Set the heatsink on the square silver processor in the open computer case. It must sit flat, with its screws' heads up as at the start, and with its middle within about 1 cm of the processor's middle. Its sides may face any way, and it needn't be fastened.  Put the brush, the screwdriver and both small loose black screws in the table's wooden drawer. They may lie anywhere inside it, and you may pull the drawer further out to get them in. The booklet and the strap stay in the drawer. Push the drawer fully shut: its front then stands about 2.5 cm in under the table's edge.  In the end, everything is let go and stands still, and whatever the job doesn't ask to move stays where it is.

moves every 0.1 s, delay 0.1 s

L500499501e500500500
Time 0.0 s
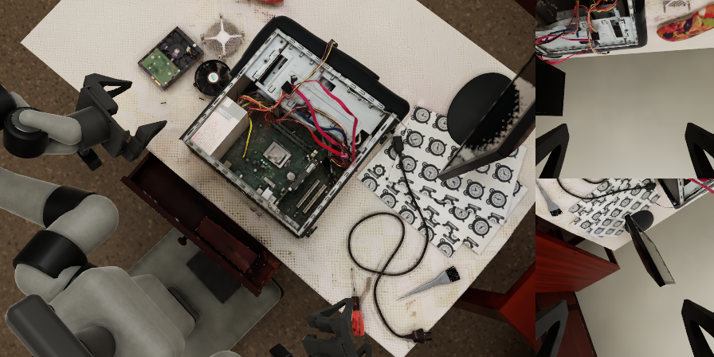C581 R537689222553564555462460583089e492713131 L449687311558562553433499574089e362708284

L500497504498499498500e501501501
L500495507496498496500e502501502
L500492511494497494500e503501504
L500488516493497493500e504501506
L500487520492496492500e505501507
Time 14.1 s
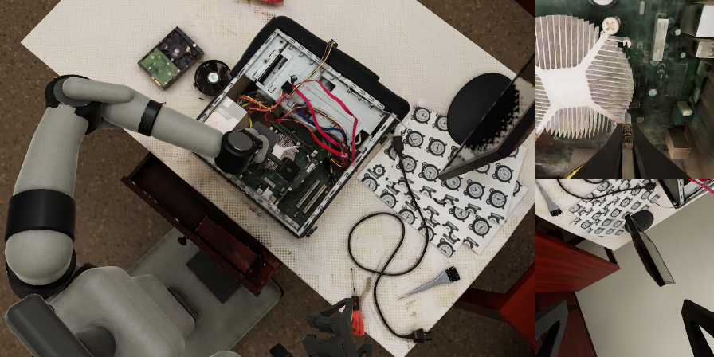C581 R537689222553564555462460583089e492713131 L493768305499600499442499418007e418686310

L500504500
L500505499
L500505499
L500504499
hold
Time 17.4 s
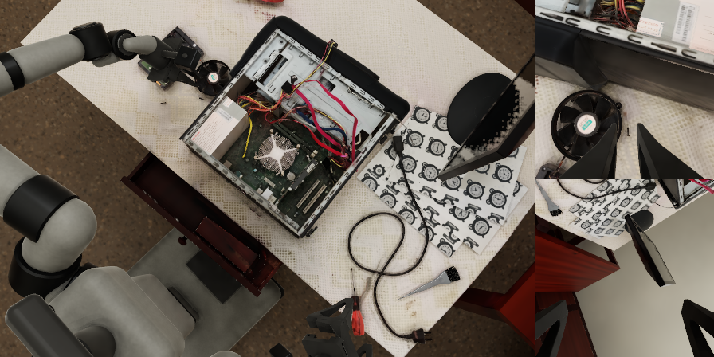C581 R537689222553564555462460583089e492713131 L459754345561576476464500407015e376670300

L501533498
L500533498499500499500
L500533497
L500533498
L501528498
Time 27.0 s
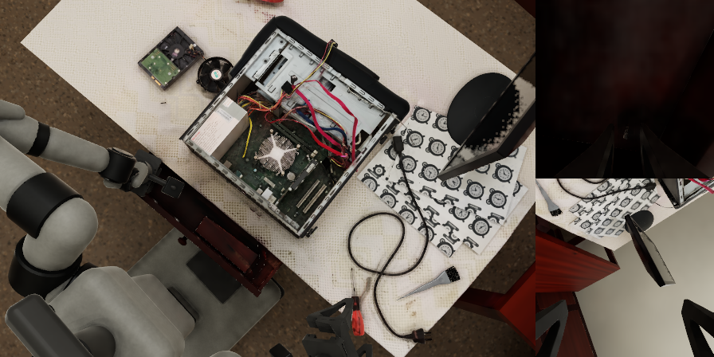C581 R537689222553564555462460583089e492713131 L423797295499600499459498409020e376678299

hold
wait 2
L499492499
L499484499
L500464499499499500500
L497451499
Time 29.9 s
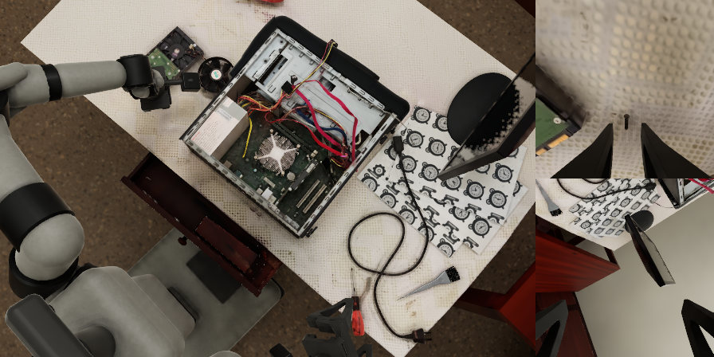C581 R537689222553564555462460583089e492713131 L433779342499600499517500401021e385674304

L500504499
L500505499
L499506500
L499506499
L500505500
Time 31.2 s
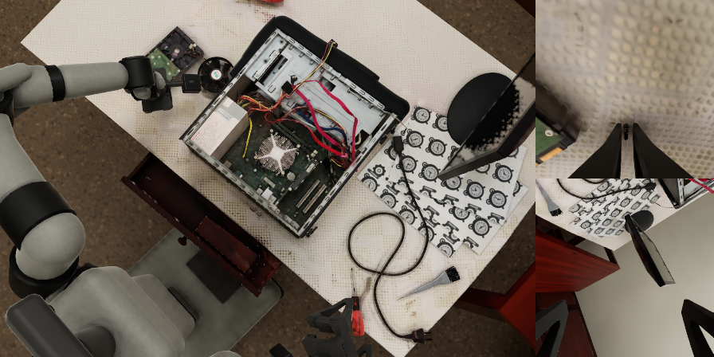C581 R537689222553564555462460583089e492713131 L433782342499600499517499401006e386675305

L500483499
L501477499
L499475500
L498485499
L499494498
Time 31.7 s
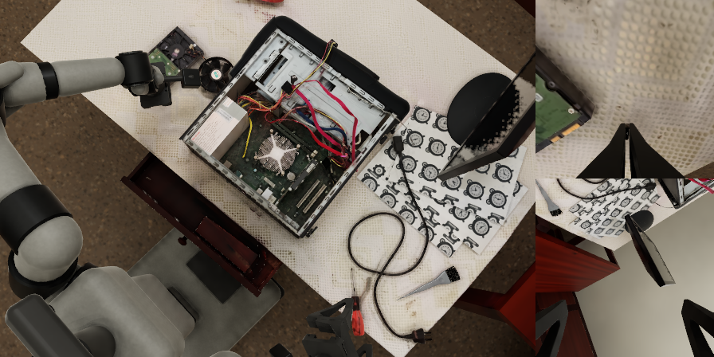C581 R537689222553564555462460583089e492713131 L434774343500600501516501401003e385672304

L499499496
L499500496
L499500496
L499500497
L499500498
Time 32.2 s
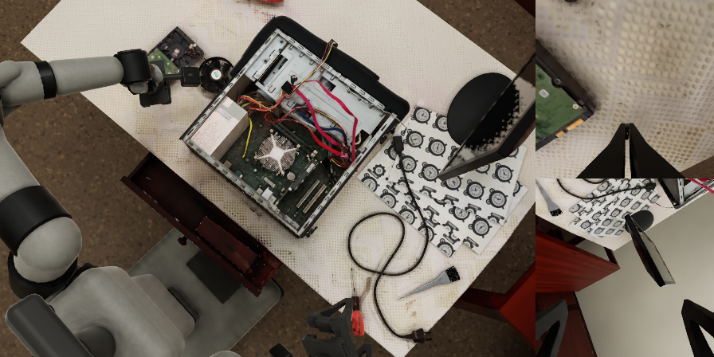C581 R537689222553564555462460583089e492713131 L434773343500600501516501401003e384671303

hold
hold
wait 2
L495501493500502500497
L489502486500504500497
L476504473501509500497
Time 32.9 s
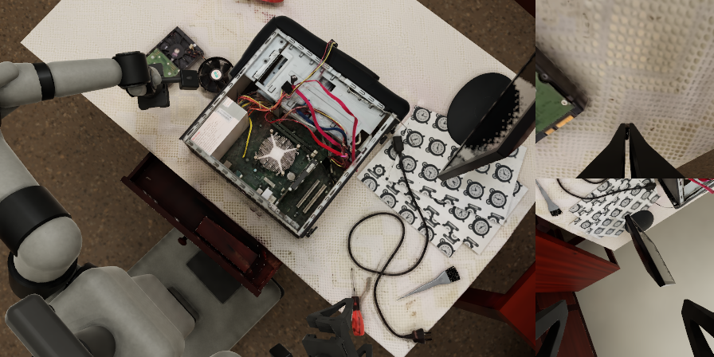C581 R537689222553564555462460583089e492713131 L432774340500600498515498401003e382669302

L467503466502513500497
L458504456502514500497
L457503456503515499497
L466504456502516500497
L475504458502516500497
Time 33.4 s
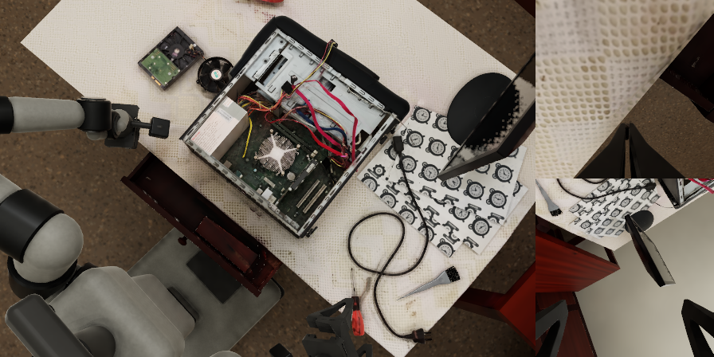C581 R537689222553564555462460583089e492713131 L414777316499600497490497401003e372661291

L506504461502516499497
L529505462502515498497
L542515468502515498497
L543524474501514498497
L529535482500509499497
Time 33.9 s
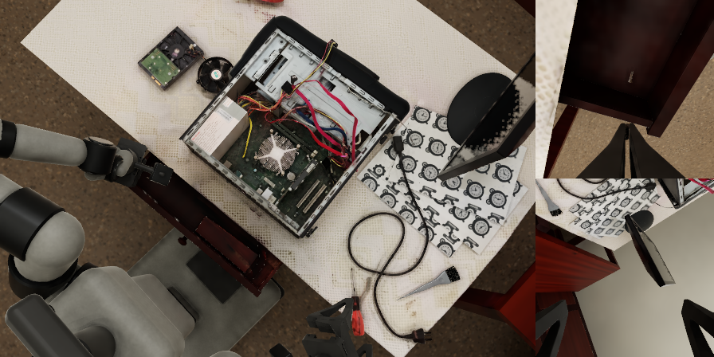C581 R537689222553564555462460583089e492713131 L421781297499600499465499406003e371664291

L517542492501505499497
L506536500
L502528499
L503514501
L504505504e507502503
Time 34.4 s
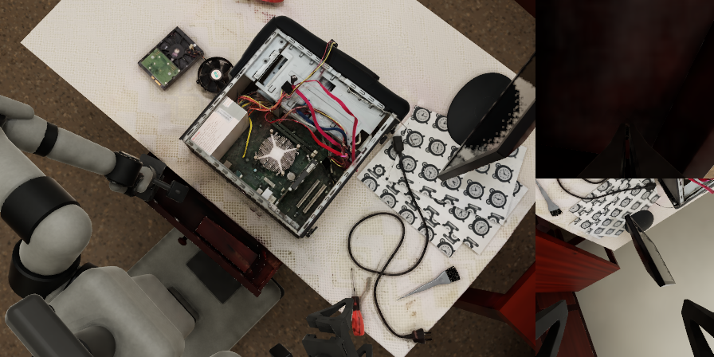C581 R537689222553564555462460583089e492713131 L425797292498600498459498409003e380679301

L504501504e505499502
L505500506
L505500506
L504500505
L502500502
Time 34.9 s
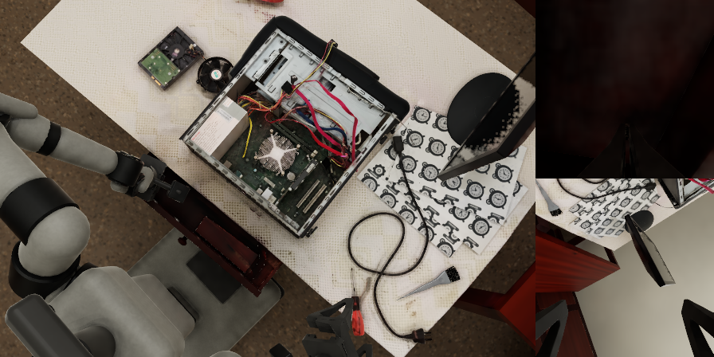C581 R537689222553564555462460583089e492713131 L426798292499600499459498409003e381679301

L501500502
hold
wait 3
L500500500500501500514
L500501500500501500511
L501500501500500500509
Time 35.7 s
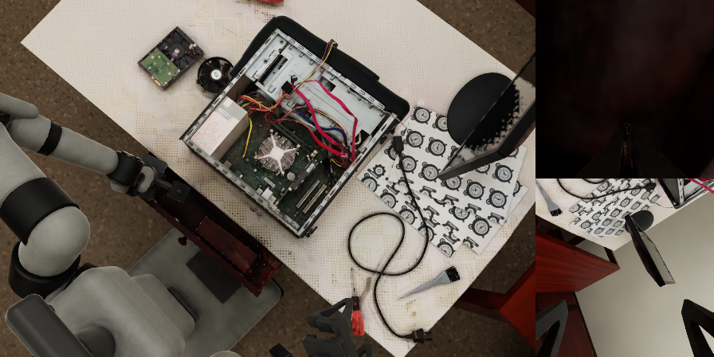C581 R537689222553564555462460583089e492713131 L427798293500600499459499409009e381679301

hold
hold
hold
L499492499
L500483500
L500464500
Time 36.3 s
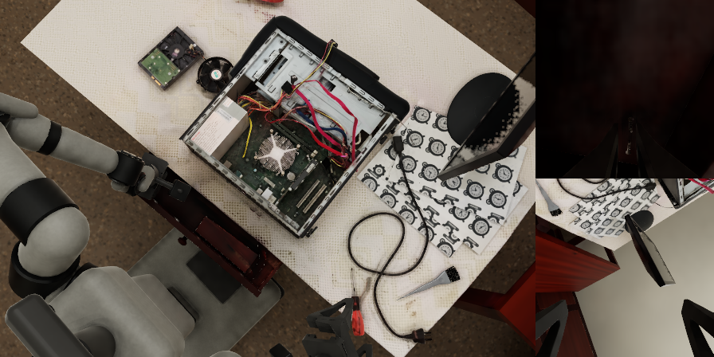C581 R537689222553564555462460583089e492713131 L428796293500600500459500409013e380677300

L497450502
L489442515501500500511
L480441527501500500511
L468449539501498501523
L464456545502498500519
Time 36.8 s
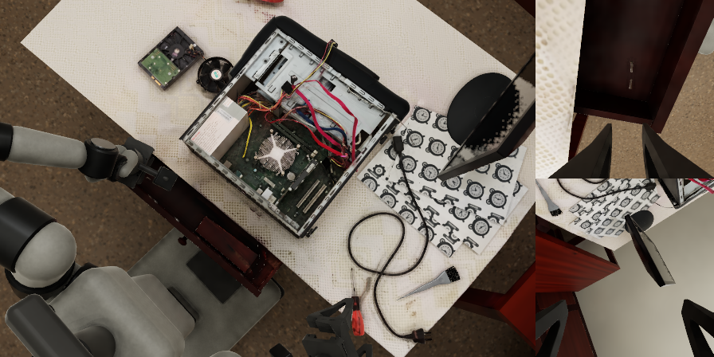C581 R537689222553564555462460583089e492713131 L422772299500600498457498410027e369659286

L464465543501499500524
L463469541501498501515
L474477529501498500513e488497475
L483485517501499500507e491500483
L493492508
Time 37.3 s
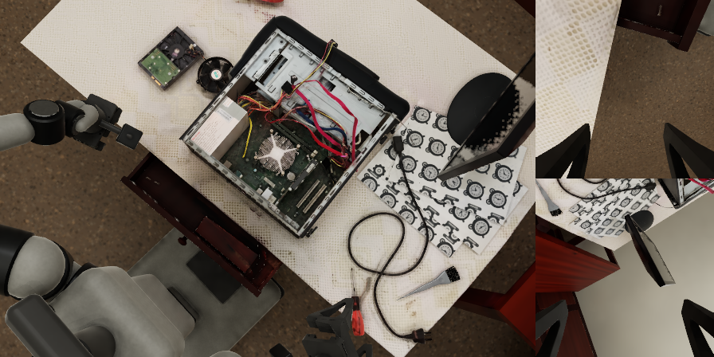C581 R537689222553564555462460583089e492713131 L407757317500600499460499409057e360650268

L501495503
hold
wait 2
R501500500e500500500
R504498500501500500500e502500501
R508496499502501500500e503501502
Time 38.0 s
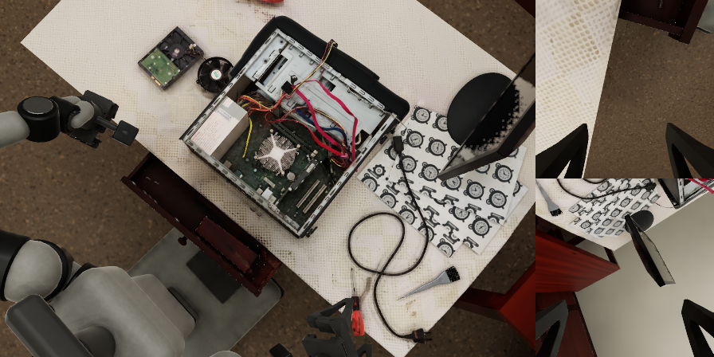C581 R537689222553564555462460583089e492713131 L406756318500600500459499409059e359650266

R514494498504501501500e505502503
R518491498506501501500e507502504
R522491498506501501500e509502504
R525490497506501501500e510502505
R529490497507501501500e512503506
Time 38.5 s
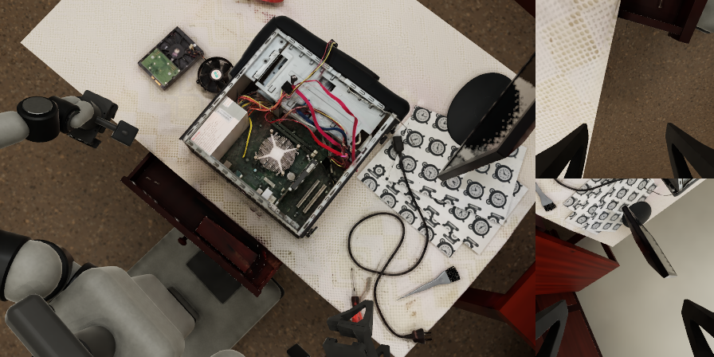C581 R545687221553561559464453581089e496714133 L406756318500600499459499409059e359650266

R532491497508502502500e513503507
R535493497508502502500e514503508
R538494497508502502500e515502509
R539497498507502503500e516502510
R540500499507502504500e517501511
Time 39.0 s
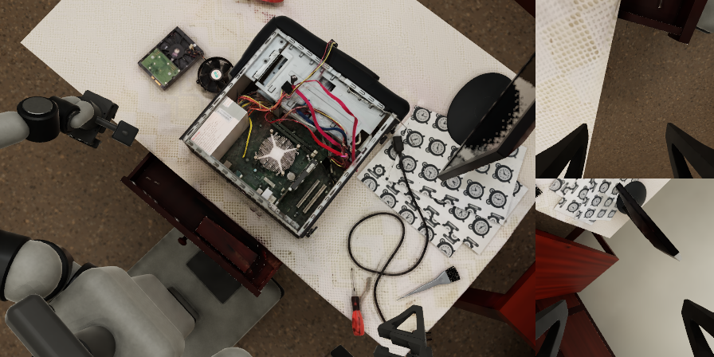C581 R563685220552557564470442575089e503715137 L406756318500600499459499409059e359650266

R542503501506502504500e518500512
R542507503506502504500e518500513
R541511506505501504500e518499513
R539515508503501504500e518498514
R538519510502501505500e519496515
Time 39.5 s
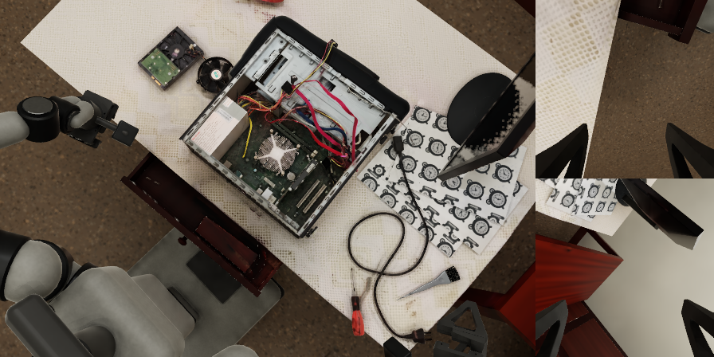C581 R584691223548556567478433571089e512715143 L406756318500600499459499409059e359650266

R535523514501500505500e519495516
R532527516499499505500e518494516
R527530519497498505500e518493517
R523532520496498504500e517492517
R519534521495497504500e516491517
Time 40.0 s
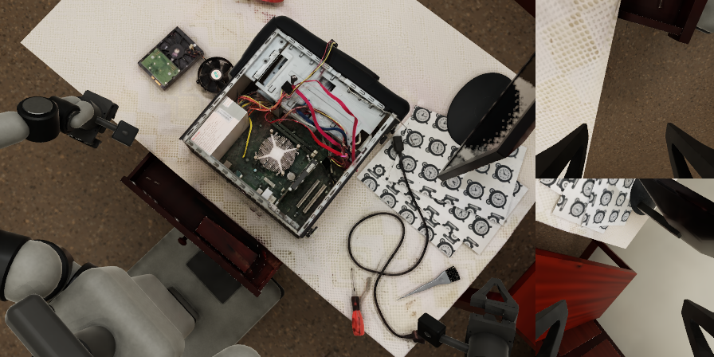C581 R600708231541563566485434573089e521712151 L406756318500600499459499409059e359650266

R514537521494496504500e515489517
R509538521492496504500e514488516
R505538519491495503500e513487516
R501538517490494503500e512487516
R499537513489494502500e511486516
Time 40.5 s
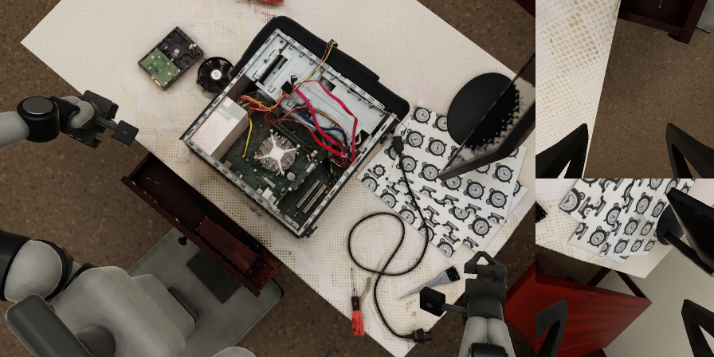C581 R605731241531576557484445582089e528707158 L406756318500600499459499409059e359650266

R496536510488494501500e510486515
R495534506488493501500e508486514
R493533502487493501500e507485514
R493530498487493500500e506485512
R493527495488493500500e505486511
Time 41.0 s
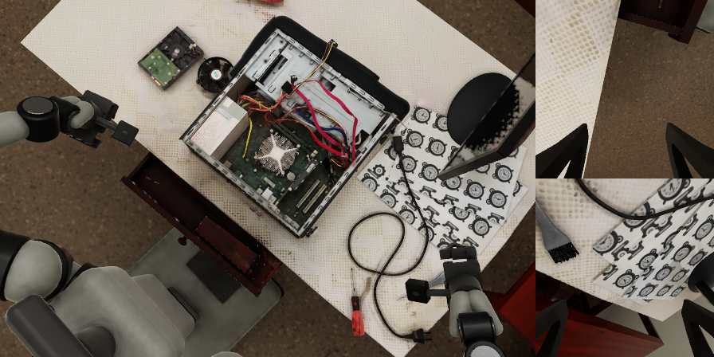C581 R601752243522589540476465590089e532700165 L406756318500600499459499409059e359650266

R494525490488494500500e504487510
R494522488488494499500e503487509
R494519487488494499500e503488508
R496515486489494499500e502489508
R497512486490495499500e502490507
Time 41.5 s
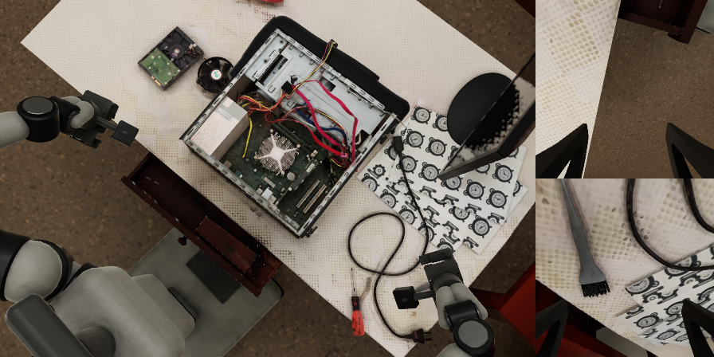C581 R598766237519596522466486593089e533694170 L406756318500600499459499409059e359650266

R498510486492496499500e501491506
R499508488493496499500e501493505
R499506489494497500500e501494504
R499503493496498500500e500496503
R499502496e500497502
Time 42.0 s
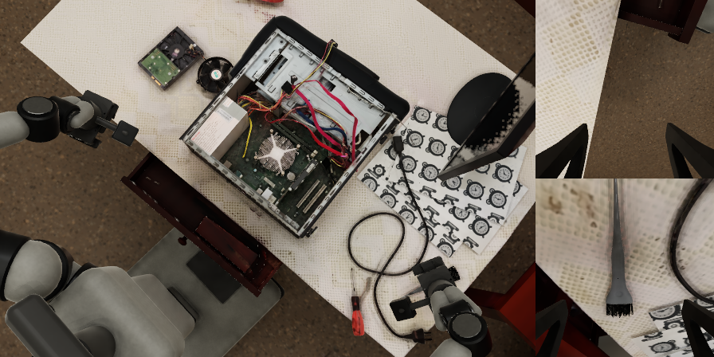C581 R596770230519598510460499592089e534691172 L406756318500600499459499409059e359650266

R500501498e500499501
R501500498
R501500498
hold
hold
R501503499499500500484
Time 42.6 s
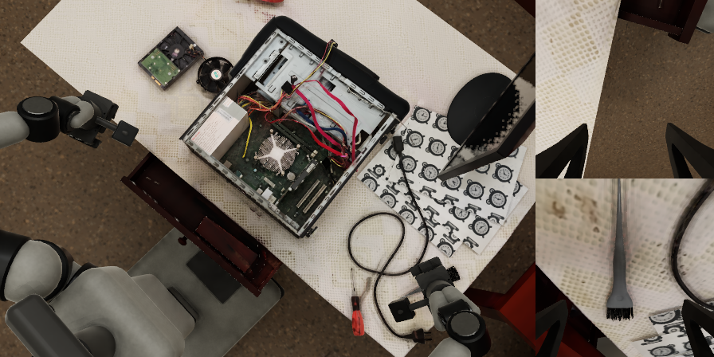C581 R596771230519598509459499591089e534690172 L406756318500600499459499409059e359650266

R501507498499500500484
R501509497500500500472
R500508499501500500482
R500510498500500500474
R501511499500500500484
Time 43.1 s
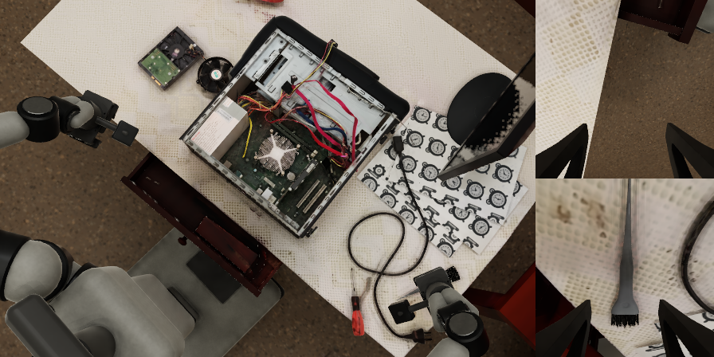C581 R596774228519598508458501591049e534692172 L406756318500600499459499409059e359650266

R500513501501500500491
R499517501
R500514501
R500510501
R501504502500500500465
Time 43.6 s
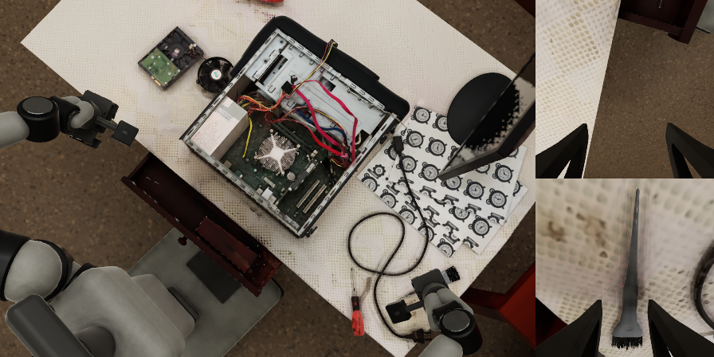C581 R596780227519598508458501591035e534695173 L406756318500600499459499409059e359650266

R501501501500501500465
R500500501501501500479
R500500501501500500489
R500501501500500500489
R500500500500500500489
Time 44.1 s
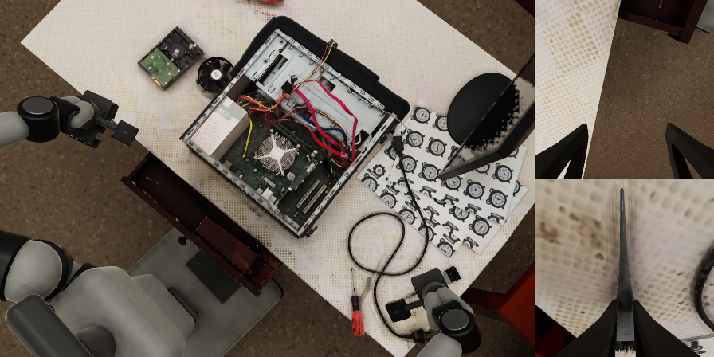C581 R597781228519598508459500591012e534695174 L406756318500600499459499409059e359650266

R500494500
R499488499
R499477498
R500468497
R500471498
R500479498
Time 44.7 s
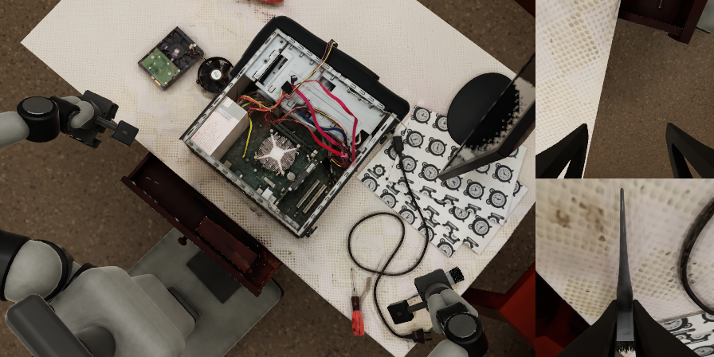C581 R596772228519598509459499591012e534691171 L406756318500600499459499409059e359650266

R498492498
R498499498
R498501499
R498500499
R498500499
R498501499
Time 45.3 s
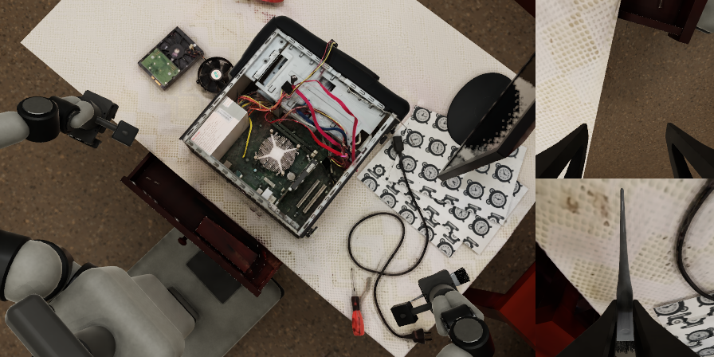C581 R596768228520598509459500591012e533688170 L406756318500600499459499409059e359650266

hold
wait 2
R498492500500496500490
R497484500500493500490
R486483499500489500490
R475486498501485499490
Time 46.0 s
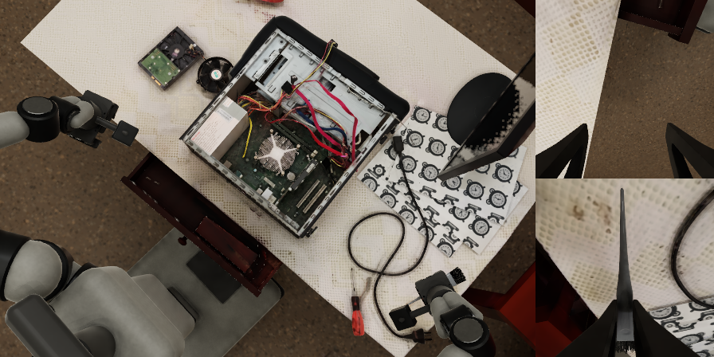C581 R594766227517598509453500588012e533686168 L406756318500600499459499409059e359650266

R455495494500480500490
R444503489499477499490
R436507488499476500490
R436506489500475500490
R437504490501475499490
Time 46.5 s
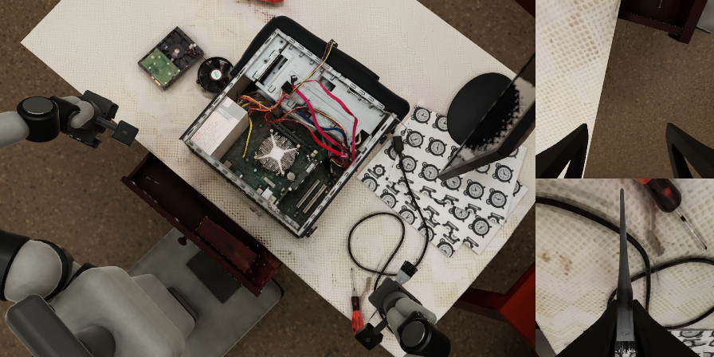C581 R566764226512598516422500562012e527676156 L406756318500600499459499409059e359650266

R436505491500475499490
R435505494500475500490
R435504499501474500490
R435505507501473500490
R435505514500473501490
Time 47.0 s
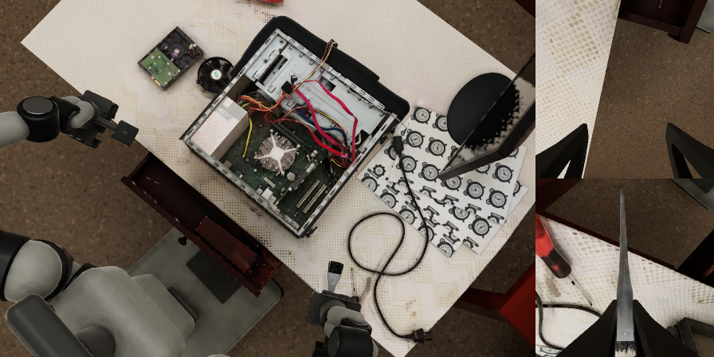C581 R532766223505598520402501520012e522669150 L406756318500600499459499409059e359650266

R435505523500473501490
R435506531501473501490
R443502542503472499490
R448499550504472498490
R442503548503473501490e518542562
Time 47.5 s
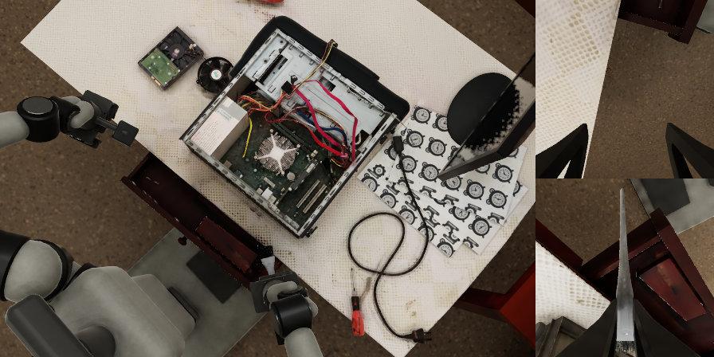C581 R501770234494598518404499472012e527684160 L406756318500600499459499409059e359650266

R441506546502473501490e512533572
R460513539502477499490
R469518535504480499490
R479529517500488500490e498499540
R488530513501493500490
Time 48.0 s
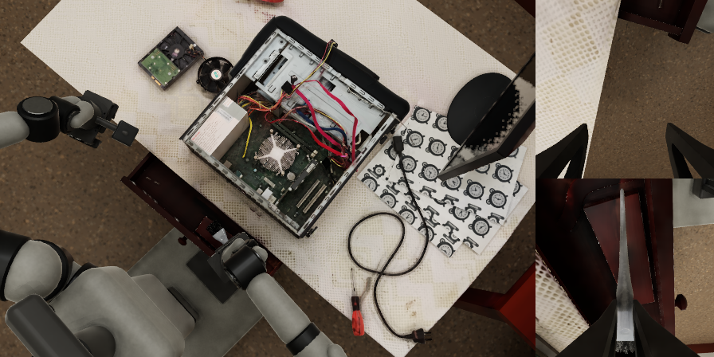C581 R477778250486598515422498437012e531699187 L406756318500600499459499409059e359650266

R498530512502496499490
R499533507501496500490
R500528505501497500490e496492523
R501521507502497499490
R501509506
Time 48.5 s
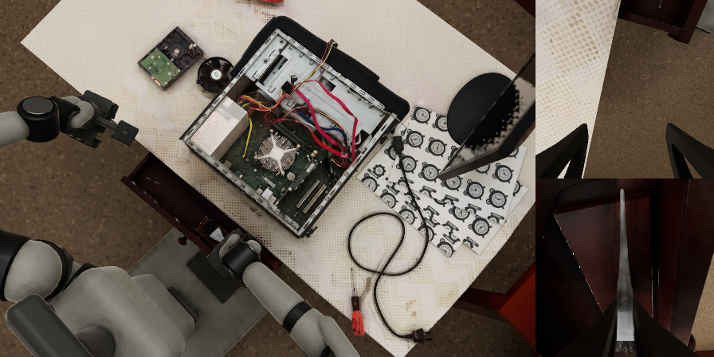C581 R475794252485598514427498432012e529696199 L406756318500600499459499409059e359650266

R500503505
R499501503
R499500503
R500500503
R499501503
R500501502
hold
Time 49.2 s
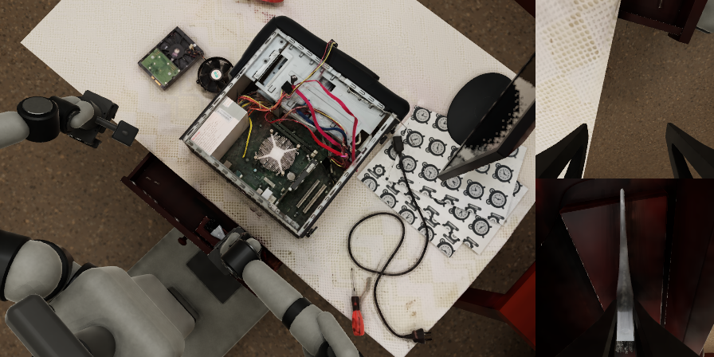C581 R476795253486598515427500431012e529696200 L406756318500600499459499409059e359650266

hold
hold
R500500500500500500519
R500500500500500500519
R500500500500500500516
hold
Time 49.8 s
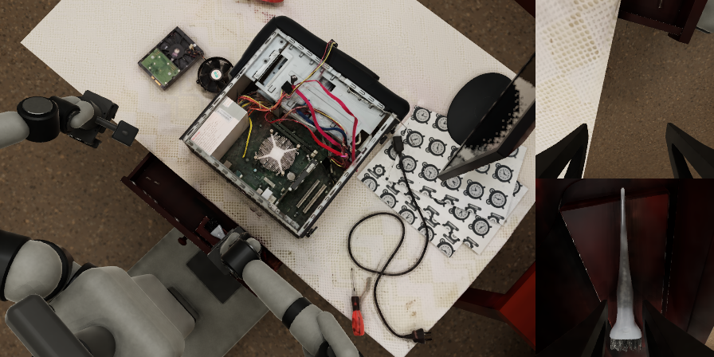C581 R476795253486598515427500431028e529696200 L406756318500600499459499409059e359650266

hold
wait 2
R500491500500502500500
R500482500499503501500
R502461499499507500500e504468496
R508447501499510499500e505457491
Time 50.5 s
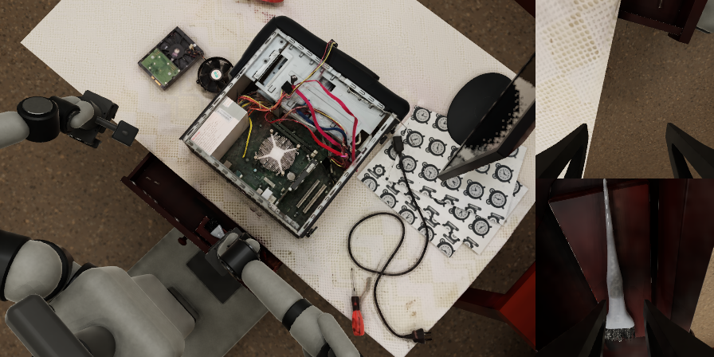C581 R474790252484598514425497434029e529694199 L406756318500600499459499409059e359650266

R516449498499515498500
R524460493498521498500
R526476485496528499500
R524485486495533500500
R526491489496535500505
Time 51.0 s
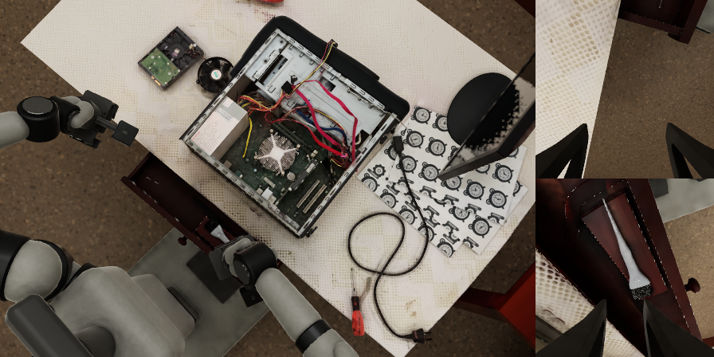C581 R481772249489598514406495465029e531679189 L406756318500600499459499409059e359650266

R527493488496534500505
R529495485496534499505
R529496484496534499500
R529496483495535500500
R529496482495535501500
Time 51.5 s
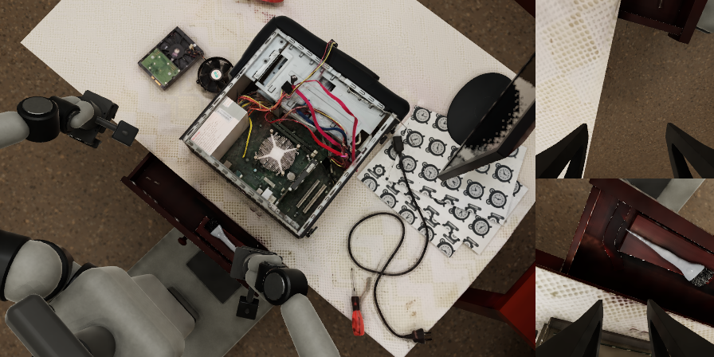C581 R495769243497599511404494527034e529672174 L406756318500600499459499409059e359650266

R529497482495534500500
R529497482495534500500
R527497482495534501506
R528497482495534501506
R528497482496535501505
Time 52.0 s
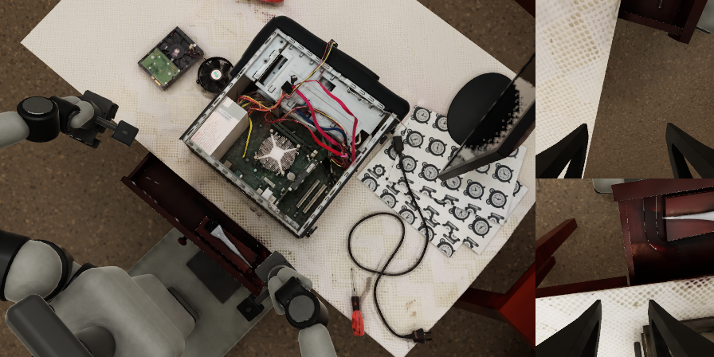C581 R508768235499600504437497578037e524667163 L406756318500600499459499409059e359650266

R528497483497535502500
R528497482499534503500
R528497483501534503500
R529498483502535503500
R529498484502535504500
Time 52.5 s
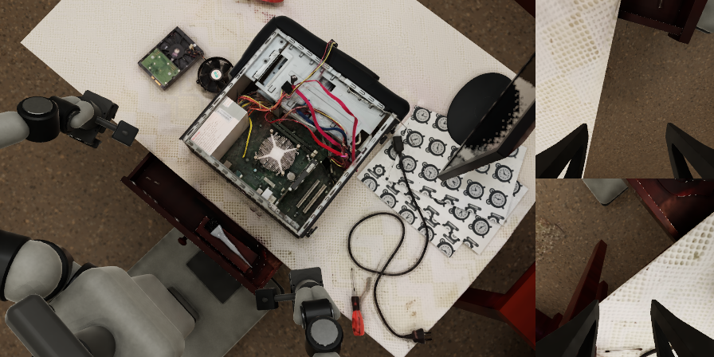C581 R522767228496600503494497600040e519663154 L406756318500600499459499409059e359650266

R529497484502535504505
R529497484502535504505
R528497484502534504505
R528497484502534503500
R528497484502535503500
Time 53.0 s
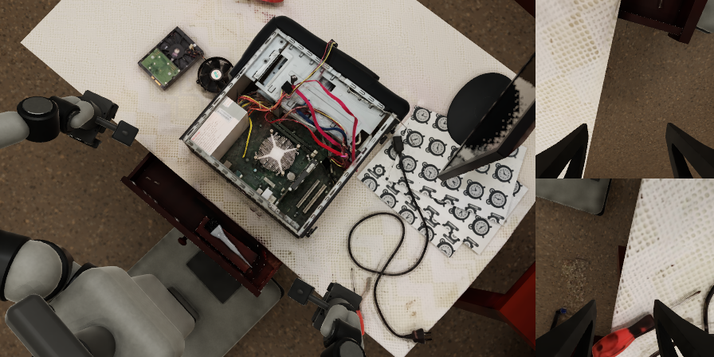C581 R536766220493599510554495584045e515660150 L406756318500600499459499409059e359650266

R528498484502535504500
R528498484502534504500
R527497484503534504500
R521502488502531503505
R517506490501528503505
